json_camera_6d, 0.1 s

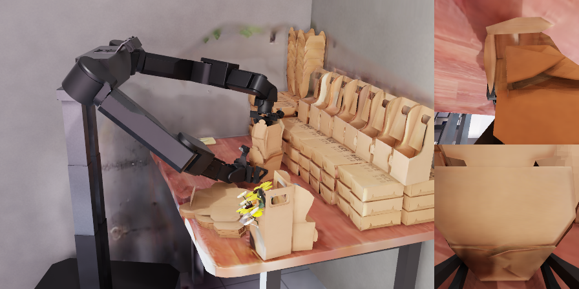R 164 97 2023, 76 -8 64, 64 26 -72, 79. L 175 -39 2019, -13 99 9, 63 16 -76, 2. Camera 835, 0 -94 -34
{"right": {"position": [0.164, 0.097, 2.023], "rotation": [0.110, -0.961, -0.255, 0.639, 0.265, -0.722], "gripper": 0.079}, "left": {"position": [0.175, -0.039, 2.019], "rotation": [0.766, 0.042, 0.641, 0.628, 0.158, -0.762], "gripper": 0.002}}

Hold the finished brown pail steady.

{"right": {"position": [0.166, 0.097, 2.022], "rotation": [0.103, -0.961, -0.257, 0.640, 0.262, -0.722], "gripper": 0.073}, "left": {"position": [0.162, -0.045, 2.040], "rotation": [0.755, 0.044, 0.654, 0.641, 0.159, -0.751], "gripper": 0.000}}
